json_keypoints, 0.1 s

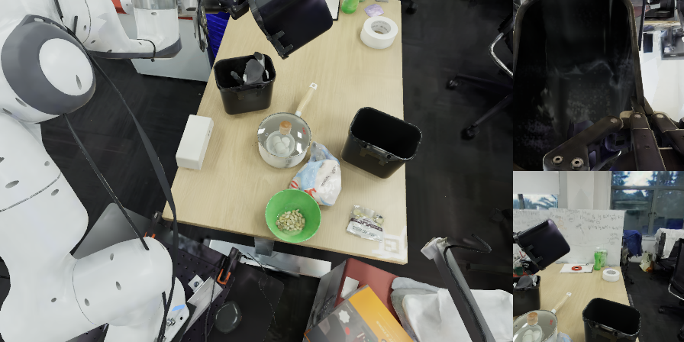R 781 54 357, 58 -80 -17, 81 58 8, 4. Camera 74 -262 885, 40 19 -90, 41 -91 -1
{"arm": {"points": [711.1, 150.0, 377.8, 770.9, 47.6, 356.1, 790.4, 61.4, 357.9]}}

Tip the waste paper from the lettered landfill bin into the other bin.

{"arm": {"points": [718.6, 138.2, 429.8, 775.2, 46.6, 375.8, 791.5, 58.2, 377.0]}}
